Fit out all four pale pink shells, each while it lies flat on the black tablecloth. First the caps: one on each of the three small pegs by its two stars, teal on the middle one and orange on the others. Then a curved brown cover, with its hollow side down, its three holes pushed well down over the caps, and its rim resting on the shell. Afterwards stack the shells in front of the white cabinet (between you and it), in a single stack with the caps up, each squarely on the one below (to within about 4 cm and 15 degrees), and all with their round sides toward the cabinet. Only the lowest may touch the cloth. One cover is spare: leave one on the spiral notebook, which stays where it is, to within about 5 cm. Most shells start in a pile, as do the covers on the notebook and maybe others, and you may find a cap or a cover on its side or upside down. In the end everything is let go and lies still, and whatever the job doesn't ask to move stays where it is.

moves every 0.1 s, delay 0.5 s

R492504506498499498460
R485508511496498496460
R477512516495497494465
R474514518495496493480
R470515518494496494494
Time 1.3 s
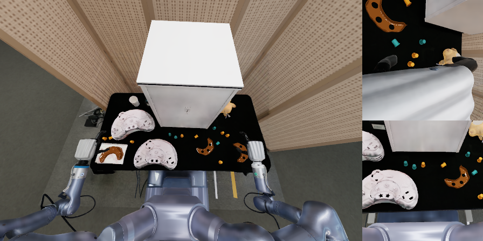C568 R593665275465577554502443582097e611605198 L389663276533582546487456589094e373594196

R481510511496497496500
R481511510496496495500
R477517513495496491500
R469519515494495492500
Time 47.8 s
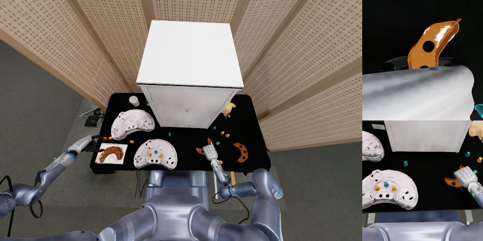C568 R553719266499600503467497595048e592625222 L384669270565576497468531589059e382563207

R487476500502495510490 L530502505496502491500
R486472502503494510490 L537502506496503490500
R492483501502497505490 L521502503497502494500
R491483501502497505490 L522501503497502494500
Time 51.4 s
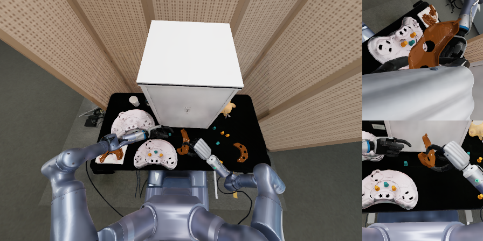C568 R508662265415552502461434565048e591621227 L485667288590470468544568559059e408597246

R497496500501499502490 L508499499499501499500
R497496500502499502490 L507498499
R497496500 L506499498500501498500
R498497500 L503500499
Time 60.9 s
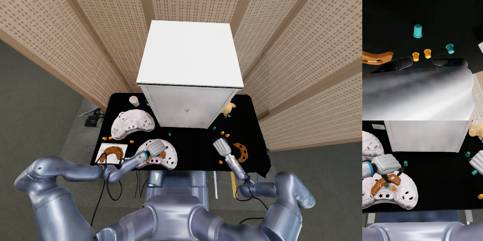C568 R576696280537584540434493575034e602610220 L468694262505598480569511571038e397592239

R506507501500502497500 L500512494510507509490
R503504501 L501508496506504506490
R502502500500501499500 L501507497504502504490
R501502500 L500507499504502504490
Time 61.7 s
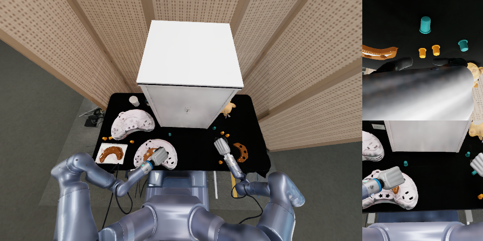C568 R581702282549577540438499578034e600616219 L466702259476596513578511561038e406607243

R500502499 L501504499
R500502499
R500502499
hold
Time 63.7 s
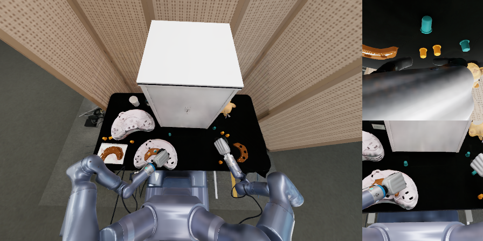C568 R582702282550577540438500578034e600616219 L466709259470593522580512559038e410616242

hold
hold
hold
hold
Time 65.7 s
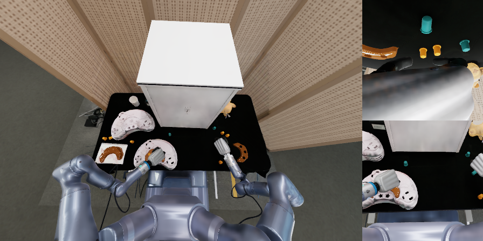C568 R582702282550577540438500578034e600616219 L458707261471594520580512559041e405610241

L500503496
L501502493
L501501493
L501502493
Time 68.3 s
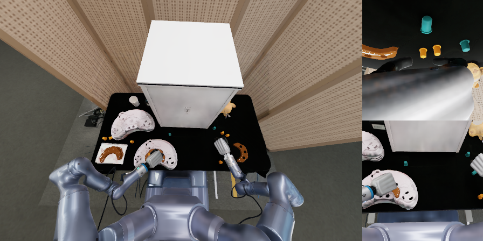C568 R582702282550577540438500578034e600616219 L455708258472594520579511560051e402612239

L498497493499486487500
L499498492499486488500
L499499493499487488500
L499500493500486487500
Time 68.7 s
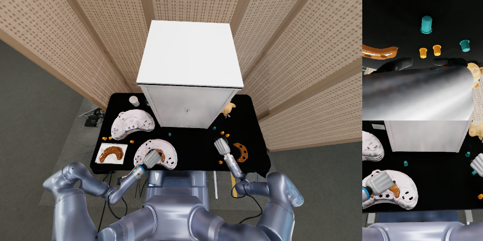C568 R582702282550577540438500578034e600616219 L455705256485598513569501572051e397615233

L498501493500486488500
L499502492499486488500
L498503494500487489500
L498504496500488491500
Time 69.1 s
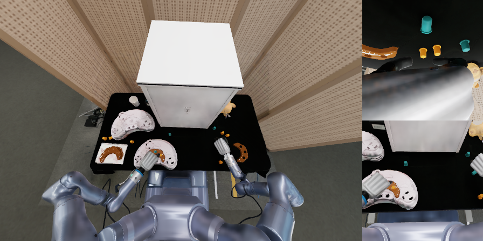C568 R582702282550577540438500578034e600616219 L454705252501600508554493584051e393621225

L498503498500491493500
L499503499500492494500
L499504500501493495500
L500505500501494495500
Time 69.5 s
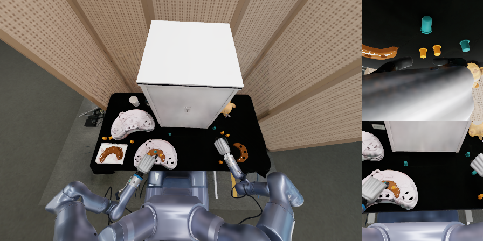C568 R582702282550577540438500578034e600616219 L454706248517598508534487593051e391629215

L499502501501496498500
L499499502
L499498503
L499498502
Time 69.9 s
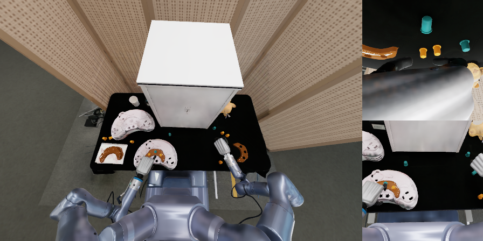C568 R582702282550577540438500578034e600616219 L453708246526596509521485597051e392634208

L499498502
hold
hold
hold
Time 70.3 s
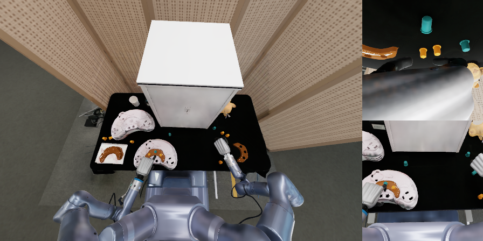C568 R582702282550577540438500578034e600616219 L453709246528595511517484597051e393636206

hold
L500502503500500500525
L500504506501500500525
L500507505501500500512
L501508501
L501507500
L501507499
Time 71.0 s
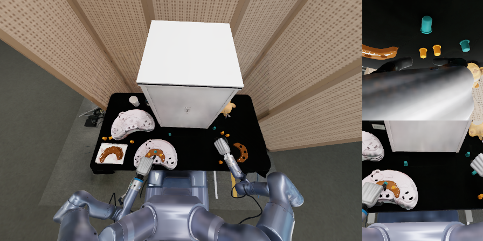C568 R582702282550577540438500578034e600616219 L453709247528595511516484597058e394636206

L501508499
L501507499
L501504499
L500503499
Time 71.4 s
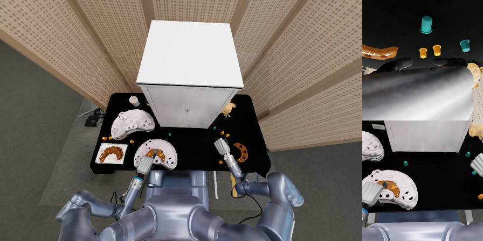C568 R582702282550577540438500578034e600616219 L453711248528595513515482597073e395637206

L500503499
L500503499
L500503499
L500503499
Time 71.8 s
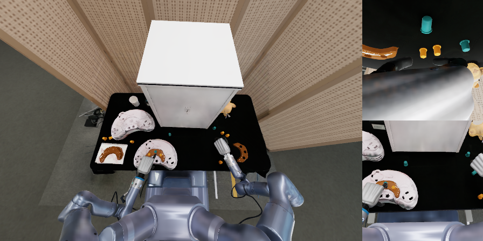C568 R582702282550577540438500578034e600616219 L453713249528595513515482597074e396638205

L500503499
L500503499
L500503499
L500503499
L500503499
L500503499
L500503499
L500503499499501500460
L500503499499501500460
L499503498499501501460
L499503498499501501460
L499504498499501501460
L499498498
L499491498
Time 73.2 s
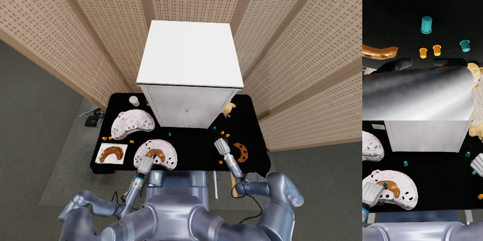C568 R582702282550577540438500578034e600616219 L453713249529595513515482597060e396638205

L498489497
L497489499
L486486492502501499490
L477483486503501499490
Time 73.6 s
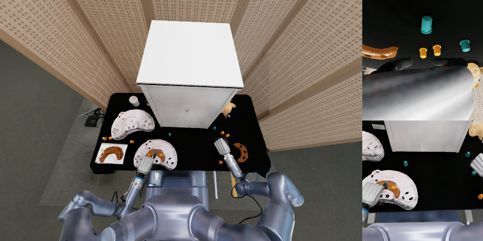C568 R582702282550577540438500578034e600616219 L453713249529595513516482597060e395638206

L482490489502500500481
L486495490501500500488
L484497488
L500500500
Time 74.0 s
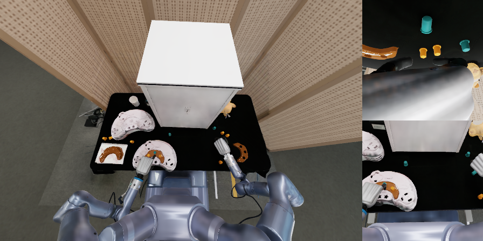C568 R582702282550577540438500578034e600616219 L452709247529595511517483597040e393636206

L500500500
L500498498
L495499499
L500498501
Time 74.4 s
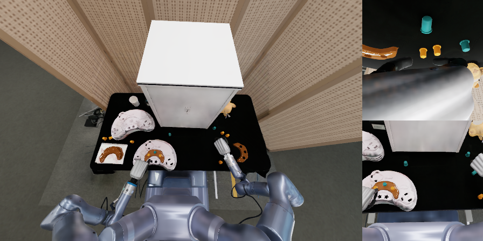C568 R582702282550577540438500578034e600616219 L445706241529595513517482597000e389632203

L499498501
L499491501500500500540
L499483501500500500540
L501486502500500499540
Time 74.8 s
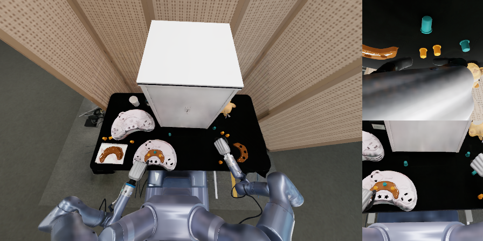C568 R582702282550577540438500578034e600616219 L444707241529595513517482597000e388632202

L502493502501500499540
L505496504501500500534
L508496506501500500517
L513501509500501499506
L514506510
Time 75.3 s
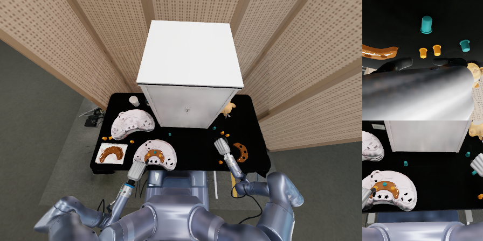C568 R582702282550577540438500578034e600616219 L443703241529595512517482597037e387630203

L513507510
L511505508
L509504506499501500500
L506502504
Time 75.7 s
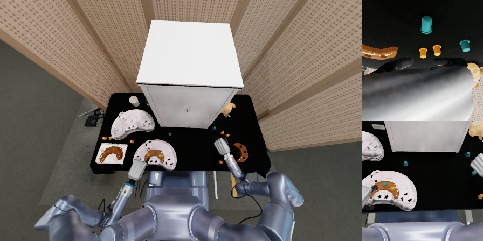C568 R582702282550577540438500578034e600616219 L445702242528595513517482597073e387630204

L504503503
L504505502
L503506503
L503506503
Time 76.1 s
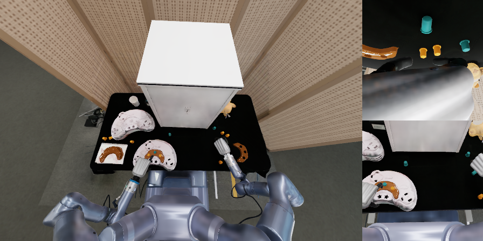C568 R582702282550577540438500578034e600616219 L450705245529595512518483597074e390632206

L503504502
L503501501
L502500501
hold
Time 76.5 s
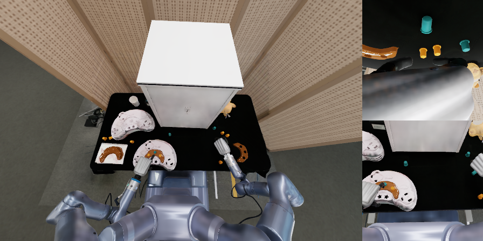C568 R582702282550577540438500578034e600616219 L451707246528595511518483597074e391633206

hold
hold
hold
L502503500
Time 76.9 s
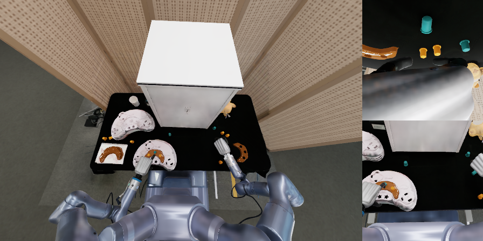C568 R582702282550577540438500578034e600616219 L451708247528595511519483597074e392634206

L502506500
L501505500
L500505500
L500507499
L500505499
L500505499
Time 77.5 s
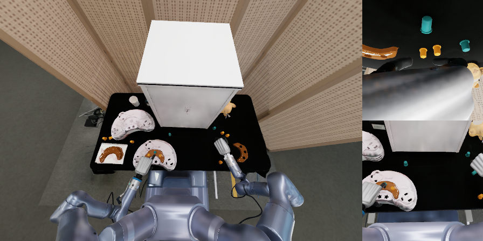C568 R582702282550577540438500578034e600616219 L452709247529595511519483597074e392635206

L499507500
L500505499
L499502499
L499502499
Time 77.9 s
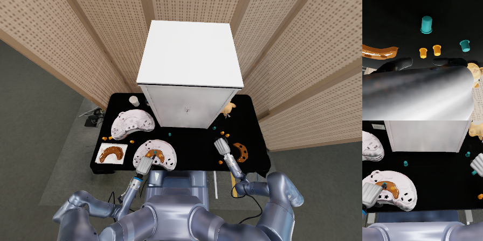C568 R582702282550577540438500578034e600616219 L452712247529595511519483597074e393636206

L499502499
L499502499
L499502499
L499502499
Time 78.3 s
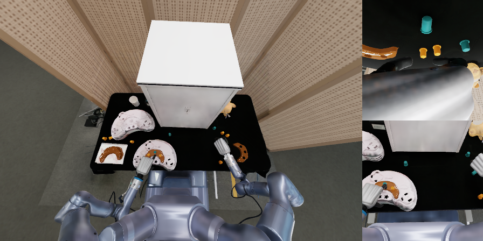C568 R582702282550577540438500578034e600616219 L452713247529595512519482597074e394637205

L499502499
L499502499
L499502499
L499502499
L499502499
L499502499
L499502499
L499502497
L499502496
L499502497
L499502497
L500501498
L500501498
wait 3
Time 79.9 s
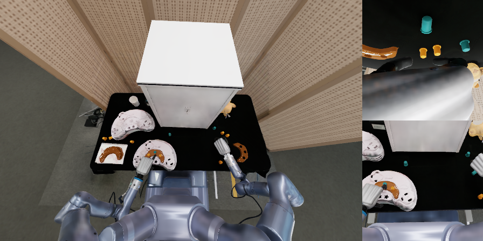C568 R582702282550577540438500578034e600616219 L452713247529595512518482597074e394637205

hold
hold
L500500499500500500493
L500500499500500500493
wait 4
L500501500500501500460
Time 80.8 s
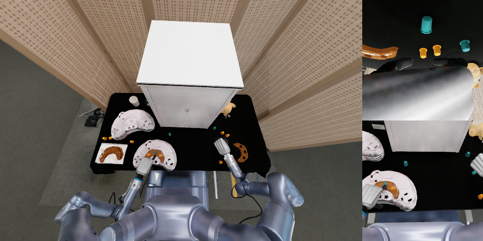C568 R582702282550577540438500578034e600616219 L452713246529595511518483597074e394637205

L500501500500501500460
L499501500500500500460
L499501500500500500460
L499501500500501501460
hold
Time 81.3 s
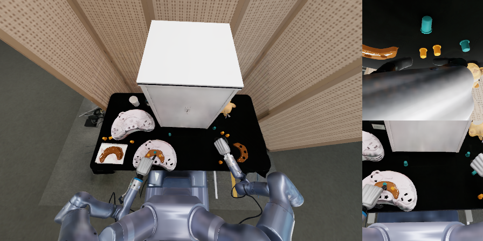C568 R582702282550577540438500578034e600616219 L452713246529595511518483597068e394637205

hold
hold
hold
L499495500
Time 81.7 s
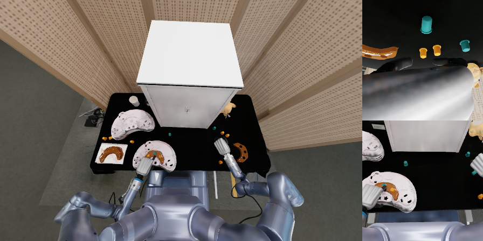C568 R582702282550577540438500578034e600616219 L452713246529595511519483597062e394637205

L499489500
L498486500
L496485501502499498490
L485485495503498498490
L479486489502498498490
L479488489
L486489493502499498490
L489493496502499498490
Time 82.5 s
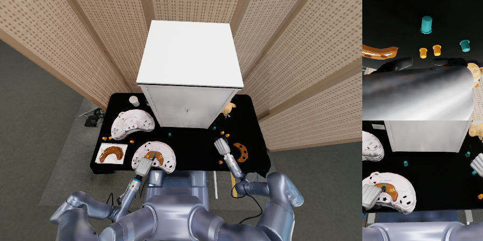C568 R582702282550577540438500578034e600616219 L451711244528596509520485597062e392635205

L490496497
L491497498
L493497499
L495496500
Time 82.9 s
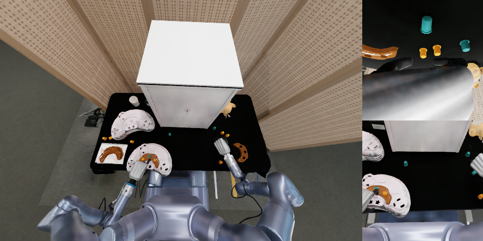C568 R582702282550577540438500578034e600616219 L443708239528595510520484597062e388631202

L498495501
L499497503
L500500504502498499490
L501502504
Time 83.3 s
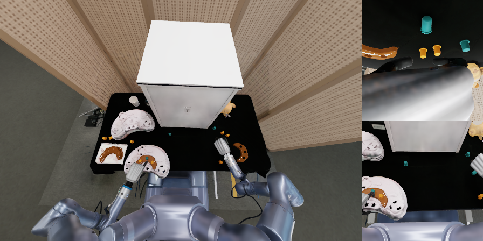C568 R582702282550577540438500578034e600616219 L439709237529595510519484597062e386630200

L502500504
L502497504
L503495504
L502495504
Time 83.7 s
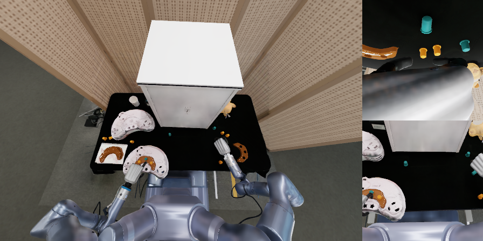C568 R582702282550577540438500578034e600616219 L438710236528595510519484597062e386630199

L502495504
L502495504
L502496503
L501497502
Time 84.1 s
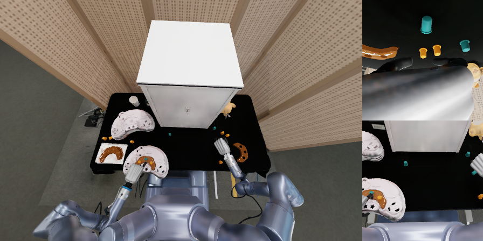C568 R582702282550577540438500578034e600616219 L438711236528596510519484597062e387631199

L501498501
hold
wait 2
L500503501
L500505501500499501490
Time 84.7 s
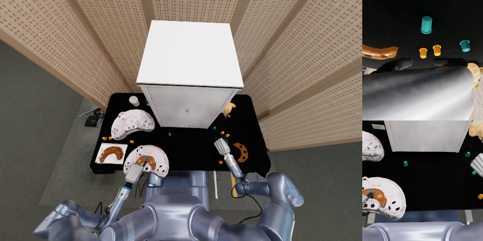C568 R582702282550577540438500578034e600616219 L438710236529595511518483597062e387631199

L500507500
L500509499
L499507499
L500503499
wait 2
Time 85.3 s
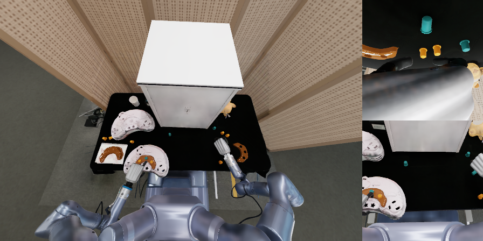C568 R582702282550577540438500578034e600616219 L438711237528595512517482597062e387632198

hold
L500501499500500500514
L500501500500500500513
L500501500500500500509
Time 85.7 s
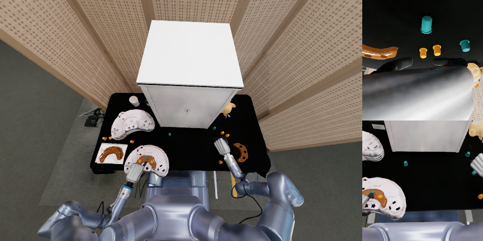C568 R582702282550577540438500578034e600616219 L438712237528595512517482597062e388633198

hold
hold
hold
L500489500
L500478500
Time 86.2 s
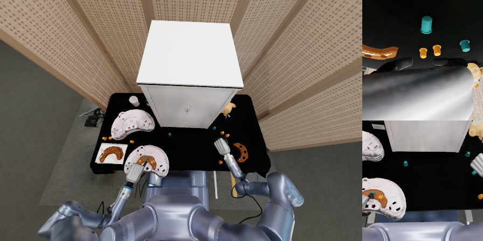C568 R582702282550577540438500578034e600616219 L438713237528595512517482597063e388633198

L498482502
L498492502
L495492515499498501500
L491488527498496502500
L492491522499497501500
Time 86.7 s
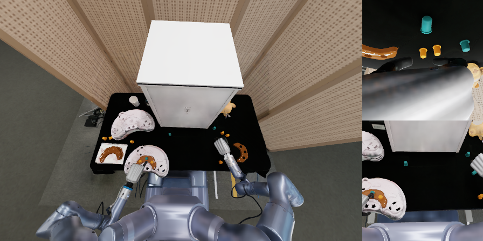C568 R582702282550577540438500578034e600616219 L438710237528595512517483597064e387632198

L492493521498498501500
L491493528497498501500
L489490535498497502500
L493494521
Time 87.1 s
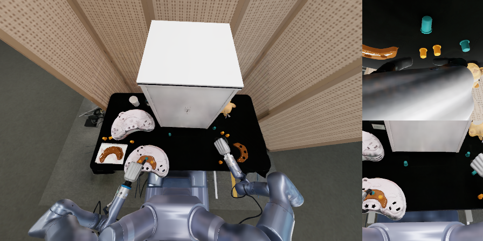C568 R582702282550577540438500578034e600616219 L437705241528595512515484598064e385628201

L492494521499499501500
L490494527497498501500
L487491535498497501500
L493495521
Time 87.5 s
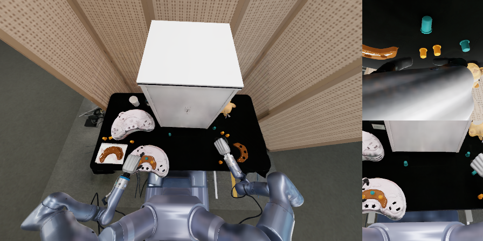C568 R582702282550577540438500578034e600616219 L434701251526596510511487599064e383621209

L492495521498499502500
L489495527497498501500
L487491535498497501500
L491495521
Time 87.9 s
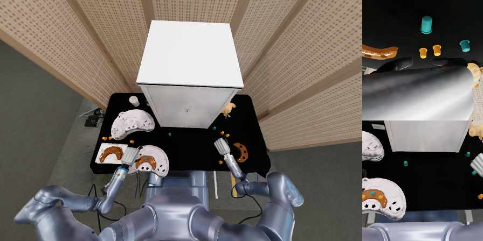C568 R582702282550577540438500578034e600616219 L430699262525597508508490599064e383614215

L491494521499499501500
L487495527497499501500
L484492535498498502500
L491495521
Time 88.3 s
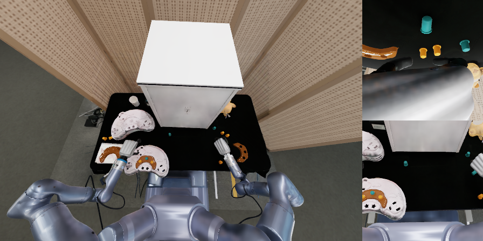C568 R582702282550577540438500578034e600616219 L426697272524597506504493600064e383607221

L491496520499499501500
L487496526498498501500
L482492534498498502500
L490495520
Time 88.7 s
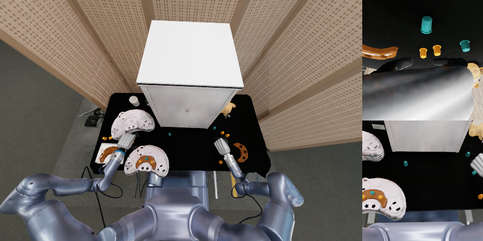C568 R582702282550577540438500578034e600616219 L422694283523597503502496600064e385599226

L489496520499499501500
L487499522498498501500
L485496525
L490497519499499501500
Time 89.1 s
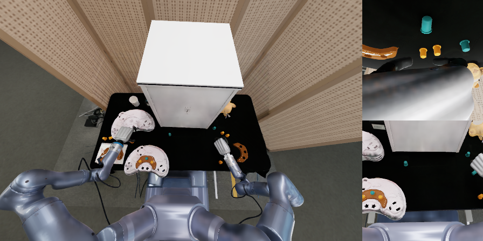C568 R582702282550577540438500578034e600616219 L417693293522598502499499600064e387594229

L493498512
L494500510499499500500
L493502509
L496502508
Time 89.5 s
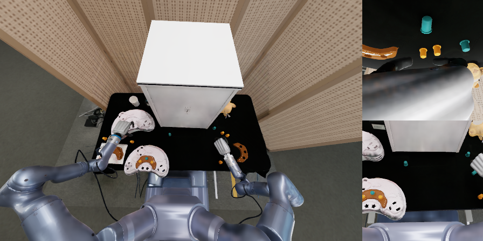C568 R582702282550577540438500578034e600616219 L412692302520598500497501600064e389591232

L497502505
L497502505499500500500
L498502504
L500504502
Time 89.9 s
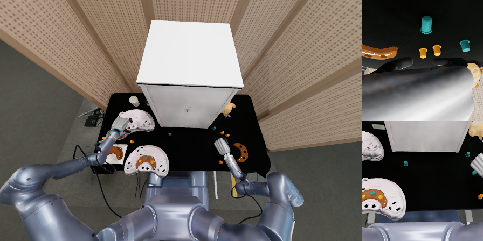C568 R582702282550577540438500578034e600616219 L408691308520598499495502600064e390590233

L501506501
L500506500
L499503499
hold
